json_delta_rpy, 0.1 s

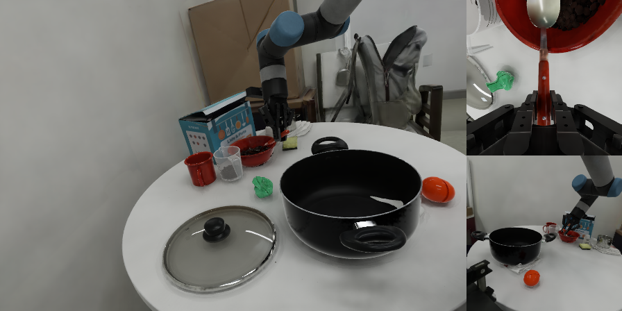R 673 -155 109, -26 40 -88, -16 -92 -37, 15. Camera 206 454 405, 69 -61 -40, -71 -67 -21

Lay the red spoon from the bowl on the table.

{"arm": {"position": {"x": -3.1, "y": -0.8, "z": 4.8}, "rotation": {"roll": 1.1, "pitch": 0.0, "yaw": -0.9}, "grip": 0.00}}
